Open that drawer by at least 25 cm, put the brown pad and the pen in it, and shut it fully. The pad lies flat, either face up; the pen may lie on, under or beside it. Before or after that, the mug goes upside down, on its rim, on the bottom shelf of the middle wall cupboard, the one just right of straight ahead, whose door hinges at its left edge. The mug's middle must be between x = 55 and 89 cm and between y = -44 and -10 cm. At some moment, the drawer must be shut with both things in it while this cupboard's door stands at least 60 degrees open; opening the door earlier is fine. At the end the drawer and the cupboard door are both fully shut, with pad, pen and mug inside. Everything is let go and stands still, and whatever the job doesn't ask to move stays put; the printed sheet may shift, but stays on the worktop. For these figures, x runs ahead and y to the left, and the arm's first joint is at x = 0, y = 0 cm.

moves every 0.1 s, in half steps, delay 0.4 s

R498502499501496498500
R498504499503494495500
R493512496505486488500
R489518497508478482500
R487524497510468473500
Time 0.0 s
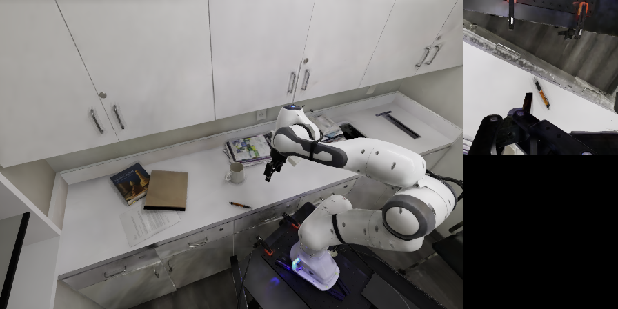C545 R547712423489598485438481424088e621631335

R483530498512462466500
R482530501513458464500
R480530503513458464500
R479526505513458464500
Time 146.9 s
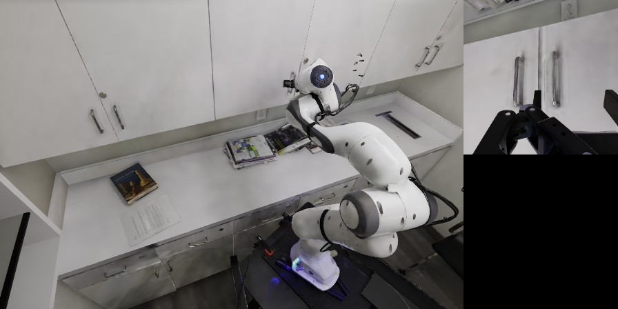C545 R573635495504554584400502504071e596626329

R496516476497496503500
R498512482
R499506490
R501502496
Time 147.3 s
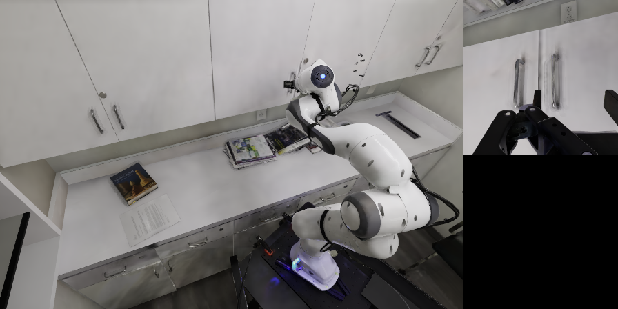C545 R573635494504555583400502503071e596627328

hold
R501500504
R500498506
R500498506
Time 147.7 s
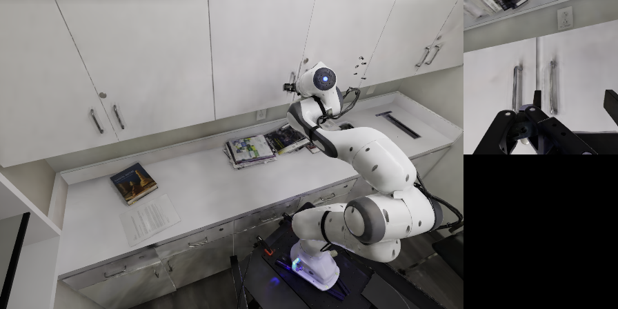C545 R573637491502556583400501501071e598628326

R500498506
R500498506
R500498506
R500498506
R500498506
R499496504
R499496504
R501494504
R500496502
hold
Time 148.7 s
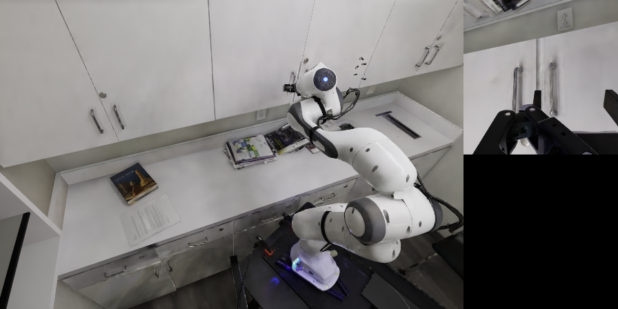C545 R573638491502557582400501501071e598628326

hold
hold
hold
hold
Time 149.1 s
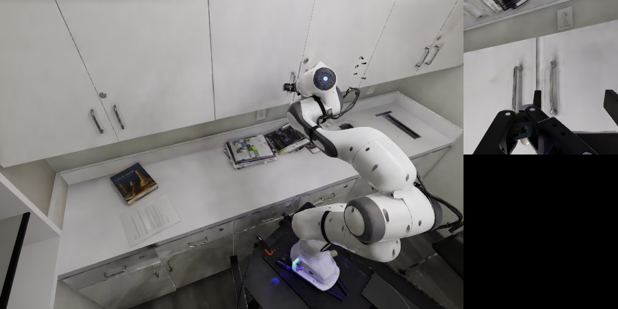C545 R573637491502556583400501501071e598628326

hold
hold
hold
hold
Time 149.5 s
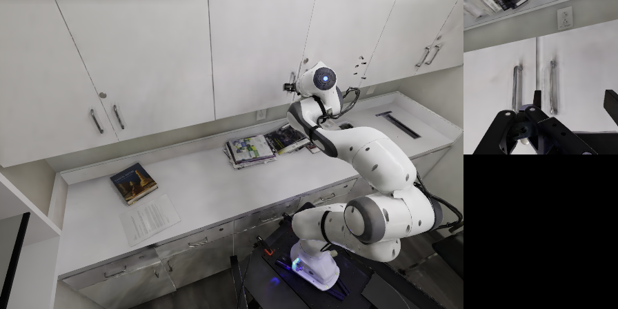C545 R573637491502556583400501501071e598628326

hold
hold
hold
hold
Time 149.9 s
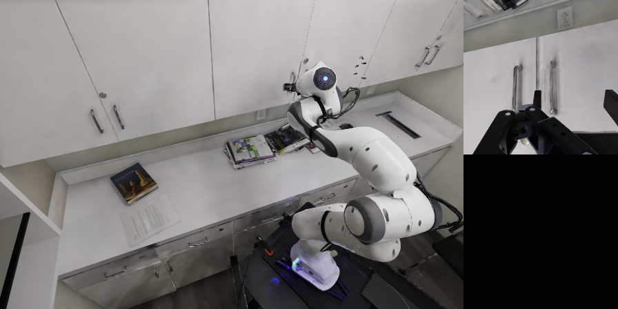C545 R573637491502556583400501501071e598628326

hold
hold
hold
hold
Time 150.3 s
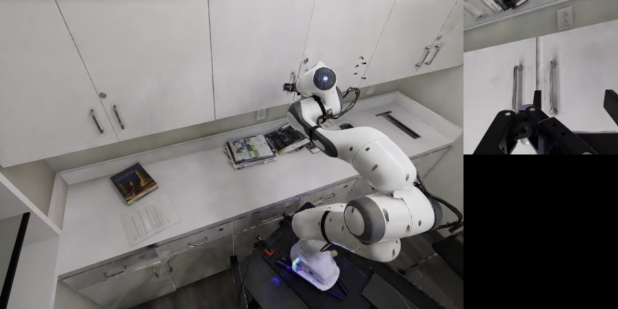C545 R573637491502556583400501501071e598628326

done
